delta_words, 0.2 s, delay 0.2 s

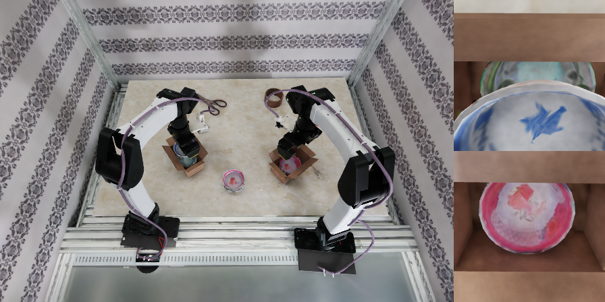R 227 764 451, 1 100 -1, 79 0 62, 92. L -175 800 489, -2 100 -2, 58 -1 -82, 80. Camera 925, -2 87 50, 100 2 0

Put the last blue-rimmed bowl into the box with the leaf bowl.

R right 0 open 1 L left 3 down 5 near 1 tipaway 2 cw 1 close 14
